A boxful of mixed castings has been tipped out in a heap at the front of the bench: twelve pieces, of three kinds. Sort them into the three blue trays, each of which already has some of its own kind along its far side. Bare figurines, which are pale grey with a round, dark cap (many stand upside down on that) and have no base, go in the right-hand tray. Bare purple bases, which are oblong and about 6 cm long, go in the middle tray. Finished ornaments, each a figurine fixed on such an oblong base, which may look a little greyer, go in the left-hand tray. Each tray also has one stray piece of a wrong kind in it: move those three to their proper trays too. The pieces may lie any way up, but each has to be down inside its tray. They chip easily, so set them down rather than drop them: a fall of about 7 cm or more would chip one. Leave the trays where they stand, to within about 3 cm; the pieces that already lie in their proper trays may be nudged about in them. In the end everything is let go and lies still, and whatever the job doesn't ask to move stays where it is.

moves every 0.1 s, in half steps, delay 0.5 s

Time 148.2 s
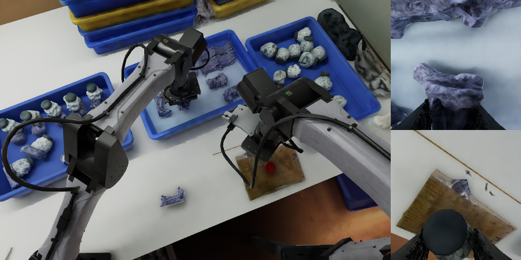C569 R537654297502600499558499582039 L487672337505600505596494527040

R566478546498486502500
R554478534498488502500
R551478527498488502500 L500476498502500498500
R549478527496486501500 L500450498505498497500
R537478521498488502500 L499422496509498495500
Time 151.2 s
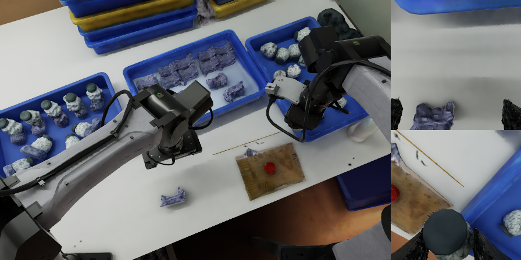C569 R560649313501600498548501588039 L482656286496600493594506533084

L502470458507498493500
L499474467507498493500
L498476469505500493500
L500478470505500495500
L502476472505500493500
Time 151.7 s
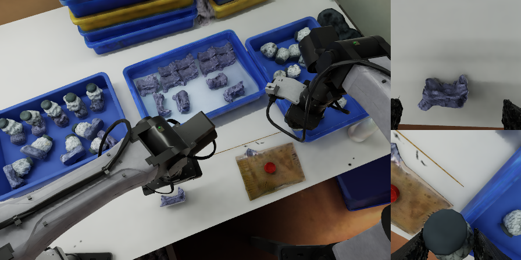C569 R560649313501600498548501588039 L482655275496600494594506534084

L502476474505500493500
L500476474505502493500
L502474474505502493500
L501476478505502493500
L500474484505502493500
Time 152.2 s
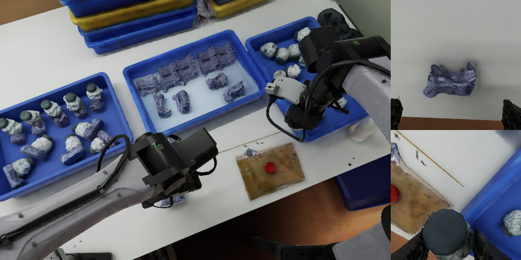C569 R560649313501600498548501588039 L482656268496600494593506535084

L500474488505502493500
L501472490505502493500
L501472490505502495500
L501472490505502495500
L499476492505502495500
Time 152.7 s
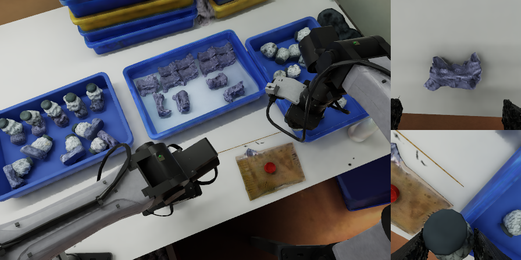C569 R560649313501600498548501588039 L481657265496600494593506536084

L497484495
L494494497
L494502497
L494504497
L494504497
